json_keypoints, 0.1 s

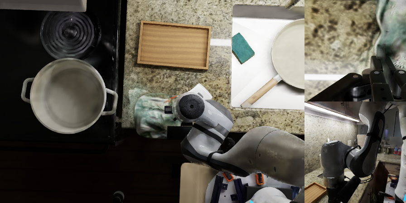R 332 339 24, 1 -1 -100, -3 100 -1, 9. Camera 265 449 1400, 7 0 -100, 4 -100 0
{"arm": {"points": [331.6, 339.8, 144.0, 332.7, 324.3, 24.1, 331.8, 353.3, 23.9]}}

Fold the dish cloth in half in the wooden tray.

{"arm": {"points": [385.1, 349.6, 178.9, 388.7, 339.4, 59.0, 381.6, 358.1, 58.8]}}
